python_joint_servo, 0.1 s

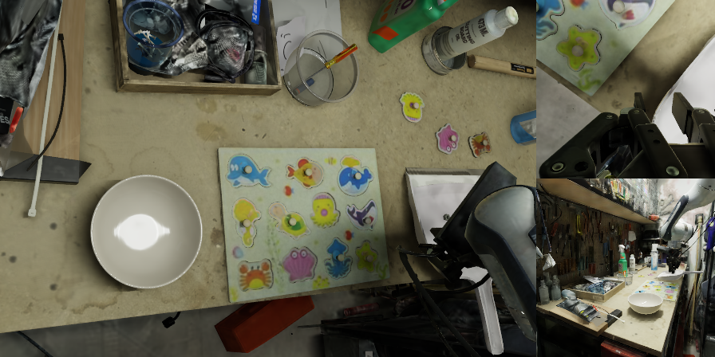R joints -13 21 -34 -115 18 139 79, 439 -449 78, 7 -7 -100, 68 -73 10, 33. Camera 444 203 715, 13 -48 -87, -6 -88 48
arm.servo_j([-0.232, 0.374, -0.590, -2.007, 0.311, 2.419, 1.385])
arm.gripper.move(0.033)

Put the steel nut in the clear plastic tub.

arm.servo_j([-0.331, 0.535, -0.556, -1.765, 0.351, 2.270, 1.327])
arm.gripper.move(0.032)
